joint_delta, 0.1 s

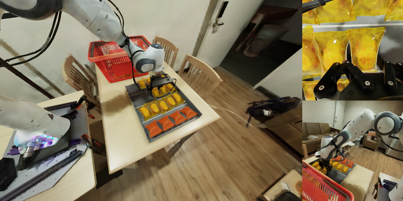R joints 9 45 -9 -100 11 144 -89, 651 13 27, -1 0 -100, -100 9 1, 63. Camera 385 -421 575, 29 53 -80, 88 -48 -1

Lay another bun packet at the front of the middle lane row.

R507483493490494493507499
